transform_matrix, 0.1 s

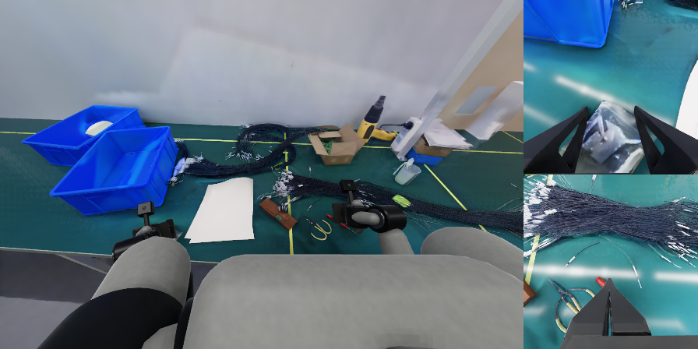R 404 -229 51, 59 -1 -81, 0 -100 1, 0. L 347 428 14, 61 22 -76, 33 -94 -1, 71. Base. Camera 63 58 601, 69 0 -72, 0 -100 0
right matrix: 0.807 -0.001 0.591 0.404 0.003 -1.000 -0.006 -0.229 0.591 0.006 -0.807 0.051; gripper: 0.000
left matrix: 0.717 0.332 0.613 0.347 0.248 -0.943 0.221 0.428 0.652 -0.007 -0.759 0.014; gripper: 0.071
base: 0.000 0.000 0.000

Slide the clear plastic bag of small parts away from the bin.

right matrix: 0.807 -0.001 0.591 0.404 0.003 -1.000 -0.005 -0.229 0.591 0.006 -0.807 0.050
left matrix: 0.694 0.352 0.629 0.339 0.257 -0.936 0.240 0.427 0.673 -0.005 -0.740 0.014; gripper: 0.072
base: 0.000 0.000 0.001
